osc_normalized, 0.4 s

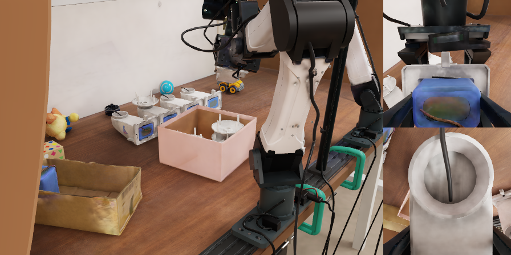R 340 -60 191, -11 39 -92, -76 -63 -18, 63. L 292 -20 240, 66 -67 -34, -75 -63 -19, 57. Camera -289 807 480, 61 -69 -40, -75 -66 -1

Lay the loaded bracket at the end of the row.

[0.001, 0.001, -0.002, 0.004, 0.002, 0.002, 0.53, 0.003, 0.001, 0.007, -0.007, 0.000, -0.002, -0.47]
